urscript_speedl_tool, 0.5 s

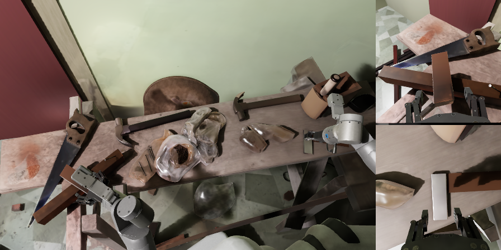R 464 931 437, 5 94 33, 98 0 -17, 44. L -314 861 245, -72 54 44, 52 0 85, 71. Camera 989, 0 88 47, 100 0 0

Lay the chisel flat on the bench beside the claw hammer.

speedl(in_tool([0.002, -0.001, -0.003, 0.00, 0.00, 0.00]), a=5) # right
rq_move(100) # right
speedl(in_tool([0.000, 0.000, 0.000, 0.00, 0.00, 0.00]), a=5) # left
rq_move(1) # left
